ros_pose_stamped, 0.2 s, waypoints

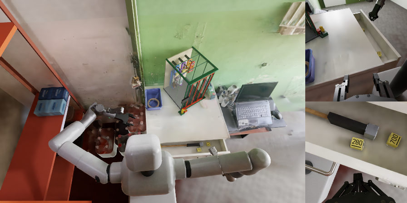R 131 -435 -62, 55 24 -80, 40 -92 0, 0. L 374 108 147, -19 -89 -42, -98 22 0, 51. Camera -133 -25 1241, 52 -1 -85, -5 -100 -1
right_pose: {position: {x: 0.1308, y: -0.4353, z: -0.0621}, orientation: {x: -0.928, y: -0.193, z: -0.313, w: 0.067}}
right_gripper: {position: 0.0000}
left_pose: {position: {x: 0.3743, y: 0.1080, z: 0.1471}, orientation: {x: 0.527, y: -0.658, z: 0.338, w: 0.418}}
left_gripper: {position: 0.0514}

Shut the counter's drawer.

right_pose: {position: {x: 0.1496, y: -0.4347, z: -0.0602}, orientation: {x: -0.926, y: -0.193, z: -0.319, w: 0.065}}
left_pose: {position: {x: 0.3743, y: 0.1078, z: 0.1471}, orientation: {x: 0.528, y: -0.657, z: 0.338, w: 0.418}}
left_gripper: {position: 0.0518}
